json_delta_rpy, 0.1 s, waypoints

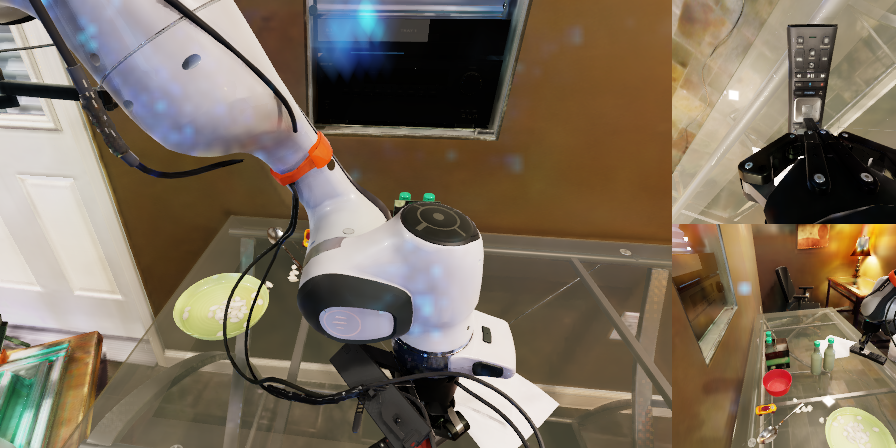R 586 -140 42, 10 1 -99, -18 98 -1, 0. Camera 358 -376 555, 32 79 -52, 93 -37 0

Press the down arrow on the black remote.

{"arm": {"position": {"x": 0.9, "y": -0.7, "z": -6.6}, "rotation": {"roll": 0.3, "pitch": 0.0, "yaw": 0.4}, "grip": 0.01}}
